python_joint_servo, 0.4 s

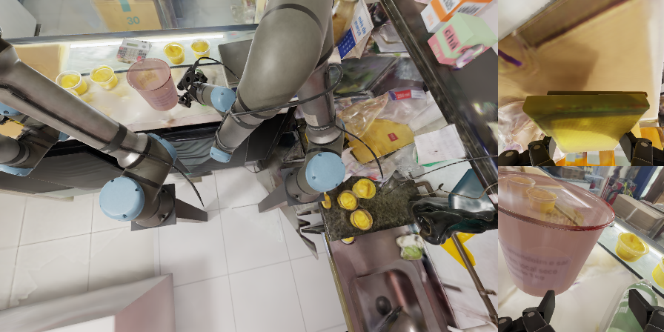R joints -26 -123 -130 38 68 -6, 475 141 85, 68 52 -52, 71 -63 30, 88. L joints -29 -122 -126 30 87 177, 441 797 77, 41 65 -63, -87 49 -6, 73. Camera -116 4 751, 29 -12 -95, -15 -99 8
right.servo_j([-0.451, -2.153, -2.264, 0.656, 1.191, -0.096])
right.gripper.move(0.088)
left.servo_j([-0.507, -2.124, -2.194, 0.516, 1.514, 3.091])
left.gripper.move(0.073)

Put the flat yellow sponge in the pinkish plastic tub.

left.servo_j([-0.339, -2.138, -2.449, 1.060, 0.936, 3.167])
left.gripper.move(0.033)
